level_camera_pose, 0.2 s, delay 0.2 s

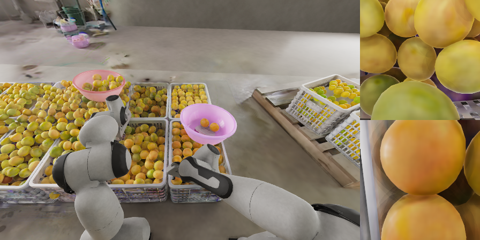R 5 805 334, -54 83 -14, 84 54 -3, 56. L -362 803 684, 1 100 6, -12 6 -99, 63. Camera 1083, 1 72 69, 100 -1 0
R501701334446583486584554497056 L409701421501600506488506401063

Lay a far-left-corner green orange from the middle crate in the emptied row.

R502696335447583486584554497051 L415691416498600504498504400059
